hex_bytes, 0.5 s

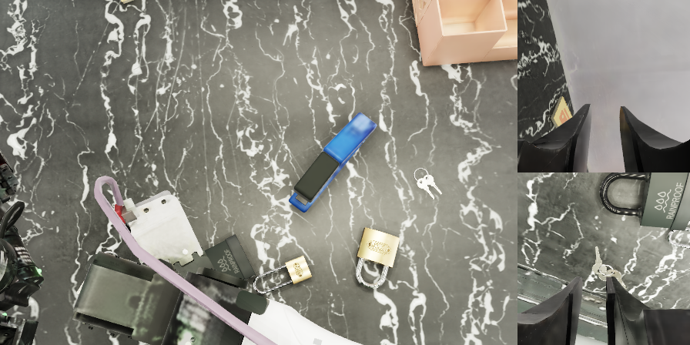R -63 664 -6, -18 97 17, 87 8 49, 21. L -299 563 196, -56 5 83, 12 -98 14, 23. Camera 750, 1 97 24, 100 -1 0

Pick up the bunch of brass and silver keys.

75A7D790B8088027DAC4583C7F68117E58BF720BFA
